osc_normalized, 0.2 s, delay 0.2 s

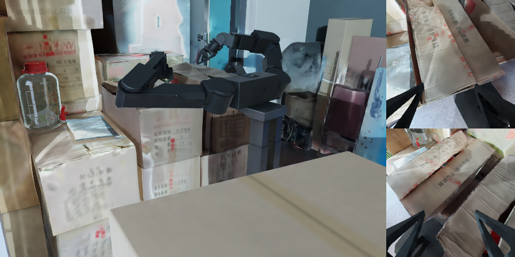R 416 -91 1054, 57 37 -73, 54 -84 0, 99. L 374 232 995, 57 -36 -74, -53 -85 0, 99. Camera -959 1178 1343, 70 -62 -34, -66 -75 0

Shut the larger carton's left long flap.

done
